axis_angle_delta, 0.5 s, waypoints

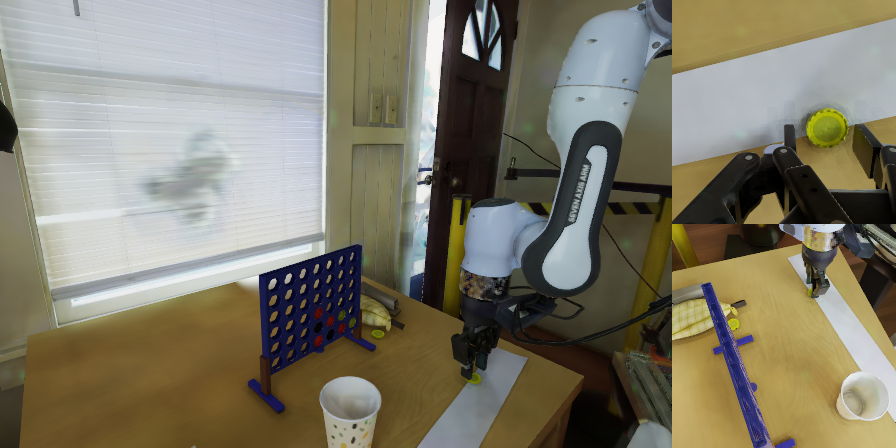R 379 -37 25, -1 0 -100, 47 88 0, 46. Camera 363 636 479, 43 -87 -25, -89 -45 1

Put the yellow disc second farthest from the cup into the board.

position: 0.3 0.3 -0.8; rotation: 0.28 -0.95 0.12 0.4; gripper: 4.6
